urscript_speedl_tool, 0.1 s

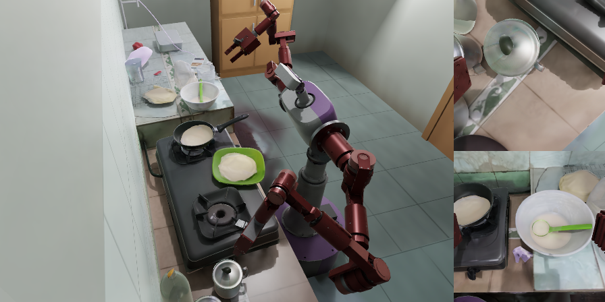R 17 708 1556, -76 61 -24, -28 2 96, 92. L 58 947 597, -27 96 12, 52 4 86, 92. Camera 1237, 0 66 75, 100 0 0

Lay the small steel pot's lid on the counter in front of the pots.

speedl(in_tool([0.000, 0.000, 0.000, 0.00, 0.00, 0.00]), a=5) # right
rq_move(0) # right
speedl(in_tool([-0.019, -0.117, 0.191, -0.03, 0.03, -0.02]), a=5) # left
rq_move(0) # left
